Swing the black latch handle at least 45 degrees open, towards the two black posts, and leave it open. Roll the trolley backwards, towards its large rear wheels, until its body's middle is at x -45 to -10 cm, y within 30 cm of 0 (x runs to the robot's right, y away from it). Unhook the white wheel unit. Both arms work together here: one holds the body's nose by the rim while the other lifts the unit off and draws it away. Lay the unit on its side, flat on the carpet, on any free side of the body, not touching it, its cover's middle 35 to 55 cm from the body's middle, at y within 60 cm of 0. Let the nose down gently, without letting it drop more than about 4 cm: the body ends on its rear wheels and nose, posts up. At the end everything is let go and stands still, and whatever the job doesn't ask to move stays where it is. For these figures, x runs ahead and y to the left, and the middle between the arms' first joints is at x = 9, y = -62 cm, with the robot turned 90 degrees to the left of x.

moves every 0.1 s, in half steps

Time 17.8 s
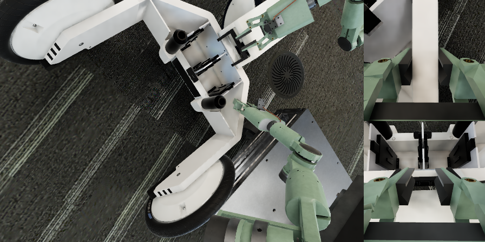C609 R598636313457586473444499583029e696607319 L614659265506591541599501483027e550538207

R483500480508498488500
R488502487509500487500
R492502491508500488500
R492504491506498490500
R494506492504498490500
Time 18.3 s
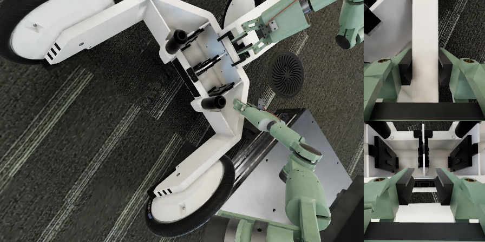C609 R595636310466591478443498582029e686603318 L615659265506591541599501483027e550538207

R494506492505500491500
R495506493505500491500e469496484
R495504493505500491500e468498482
R498504493504500493500
R498506493502500494500
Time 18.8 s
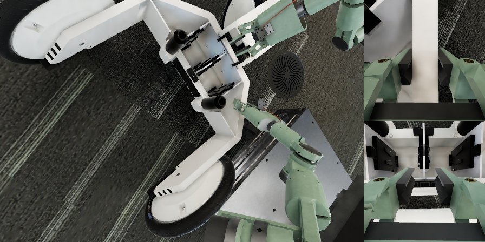C609 R593637309471594482443499582029e680602316 L615659265506591541599501483027e550538207

R498508496502500494500
R498506496502500494500
R500506497502500494500
R500506497502500494500e480504483
R500506497504500495500e480504480
